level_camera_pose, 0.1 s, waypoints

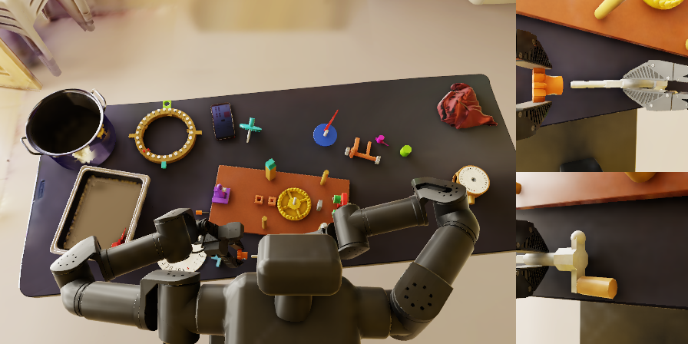R 56 1329 248, -54 84 0, 0 0 -100, 15. L -90 1316 249, 42 90 -10, -3 -10 -100, 41. Camera 1351, -2 92 39, 100 2 0
R514832312446584500500500400015 L478829312542590490497490400041

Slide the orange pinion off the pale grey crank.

R514832312446584501500501400000 L476827316537593500484506402000
